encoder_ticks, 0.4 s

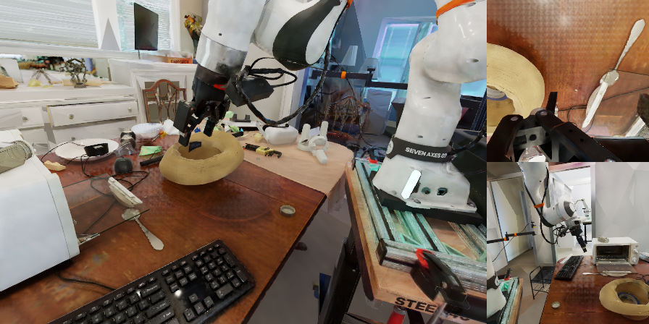R joints 3 8 19 -139 -42 158 71, 509 199 240, 32 -10 -94, 21 98 -3, 81. Camera 264 665 421, 24 -88 -41, -95 -30 8
2079,2137,2265,470,1565,3842,2858,81

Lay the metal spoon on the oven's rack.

2184,2266,2196,571,1330,3824,3161,74
